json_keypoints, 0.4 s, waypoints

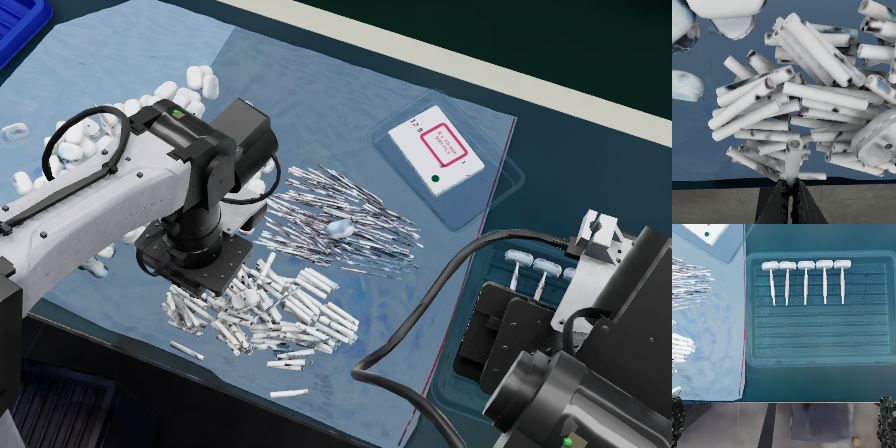R 273 -228 312, 48 -1 -88, -2 -100 1, 94. L 281 115 67, -18 3 -98, -13 -99 -1, 5. Camera 66 -131 890, 38 15 -91, 37 -93 0
{"right": {"points": [215.5, -226.1, 417.2, 273.8, -170.7, 311.4, 272.1, -284.7, 312.3]}, "left": {"points": [302.2, 111.1, 184.7, 279.4, 102.7, 66.5, 282.7, 127.4, 66.8]}}

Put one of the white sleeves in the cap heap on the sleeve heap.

{"right": {"points": [215.4, -226.0, 417.3, 273.8, -170.7, 311.6, 272.1, -284.7, 312.4]}, "left": {"points": [301.1, 109.5, 159.4, 274.6, 103.5, 42.1, 278.2, 124.4, 42.1]}}
